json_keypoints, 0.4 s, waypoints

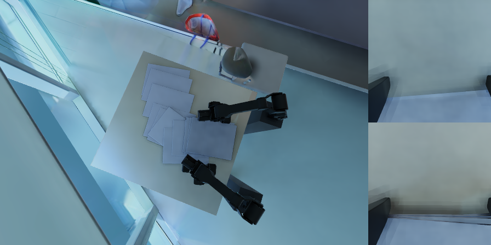R 356 -126 13, 2 -2 -100, -97 -23 -1, 86. L 350 176 12, 1 1 -100, 98 22 1, 86. Camera 470 81 1070, 4 -12 -99, -95 -32 0
{"right": {"points": [354.3, -123.7, 132.8, 407.7, -113.5, 13.4, 304.5, -137.7, 12.2]}, "left": {"points": [348.6, 174.7, 132.5, 401.3, 187.0, 13.0, 298.0, 164.1, 11.9]}}

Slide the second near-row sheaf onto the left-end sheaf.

{"right": {"points": [350.2, -107.4, 134.1, 402.6, -95.4, 14.5, 299.2, -119.0, 13.8]}, "left": {"points": [348.7, 174.7, 132.5, 401.5, 186.9, 13.0, 298.0, 163.9, 11.9]}}
